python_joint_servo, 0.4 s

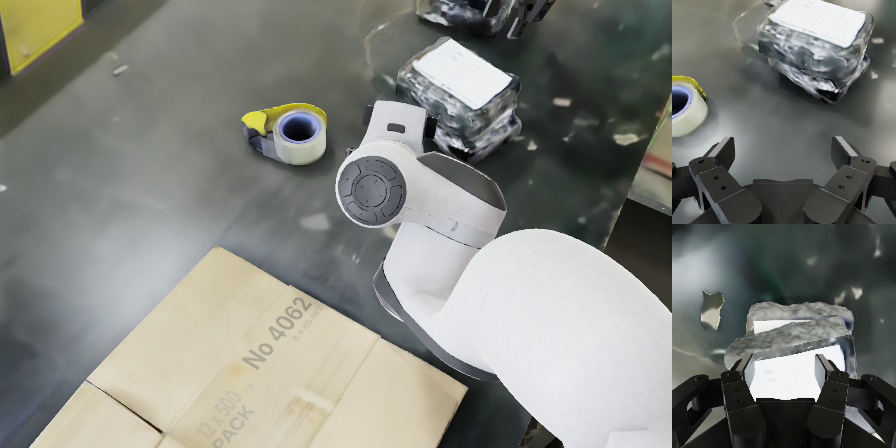R joints -28 21 -12 -107 23 121 21, 516 -668 194, 13 25 -96, -88 47 1, 55. L joints -52 48 0 -81 -62 163 32, 531 -334 153, 20 -68 -71, -96 -28 0, 85. Camera 305 221 876, 29 -48 -83, -86 -52 0
right.servo_j([-0.485, 0.358, -0.206, -1.861, 0.409, 2.116, 0.372])
right.gripper.move(0.055)
left.servo_j([-0.909, 0.834, 0.000, -1.419, -1.091, 2.845, 0.561])
left.gripper.move(0.085)

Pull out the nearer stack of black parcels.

right.servo_j([-0.638, 0.494, -0.164, -1.811, 0.613, 2.048, 0.122])
right.gripper.move(0.085)
